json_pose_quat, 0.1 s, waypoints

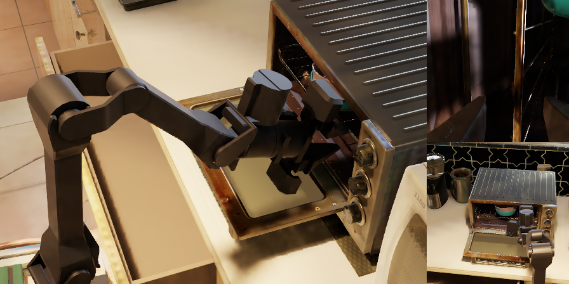R 460 133 150, 91 20 -35, 35 5 93, 30. Camera 73 -652 902, 17 73 -67, 97 -23 0
{"arm": {"position": [0.460, 0.133, 0.150], "rotation": [0.348, 0.525, 0.634, 0.449], "gripper": 0.030}}

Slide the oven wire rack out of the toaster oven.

{"arm": {"position": [0.462, 0.134, 0.149], "rotation": [0.346, 0.525, 0.635, 0.448], "gripper": 0.000}}
